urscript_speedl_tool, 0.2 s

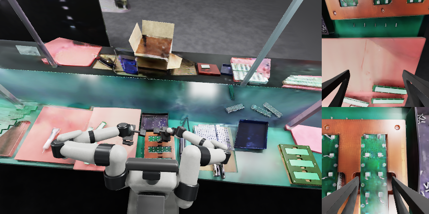R 23 1190 515, -53 85 -1, -2 0 100, 55. L -176 1066 453, 1 100 -5, -4 -5 -100, 89. Camera 1235, 2 83 56, 100 -3 0

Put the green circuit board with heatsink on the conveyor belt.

speedl(in_tool([-0.017, -0.001, 0.031, 0.00, 0.00, 0.00]), a=5) # right
rq_move(97) # right
speedl(in_tool([0.000, 0.000, 0.000, 0.00, 0.00, 0.00]), a=5) # left
rq_move(2) # left
